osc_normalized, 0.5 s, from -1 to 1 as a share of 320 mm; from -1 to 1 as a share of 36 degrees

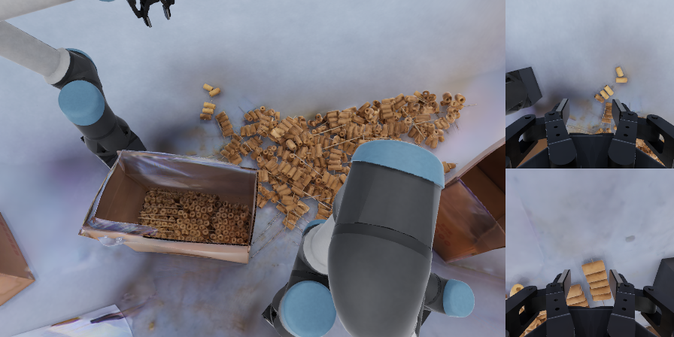R 208 -529 75, -7 38 -92, -99 7 10, 46. L 320 415 397, -3 -1 -100, 97 -25 -3, 51. Camera -98 -337 1107, 31 28 -91, 67 -74 0

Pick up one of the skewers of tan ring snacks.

[0.000, -0.001, 0.000, 0.000, -0.004, -0.003, -0.08, 0.000, 0.000, 0.001, 0.000, 0.000, 0.000, -0.20]
